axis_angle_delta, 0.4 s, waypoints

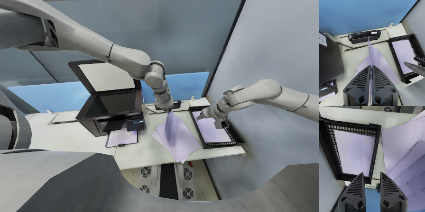R 311 -242 150, 43 3 -90, -25 97 -9, 62. L 317 2 212, 28 -19 -94, -14 -98 15, 8. Base. Head 3 45. Camera -112 28 687, 71 6 -70, 5 -100 -3

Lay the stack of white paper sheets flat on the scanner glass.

right position: 0.0 0.0 0.0; rotation: 1.00 -0.02 0.03 0.1; gripper: 6.2
left position: -0.2 1.5 10.2; rotation: -0.23 0.04 -0.97 24.3; gripper: 0.0
base: 0.0 0.0 0.0
head: -0.1 -0.1
